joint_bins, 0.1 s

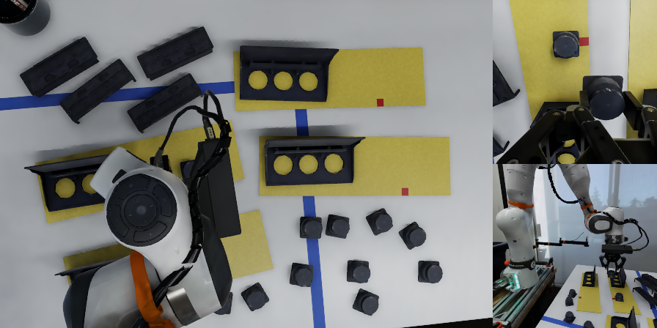R joints 22 12 -3 -143 1 156 -75, 452 151 143, 3 2 -100, -100 -3 -3, 40. Camera 458 72 966, 5 -7 -100, -11 -99 6

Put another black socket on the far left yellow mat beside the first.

127 141 129 135 128 133 124 3
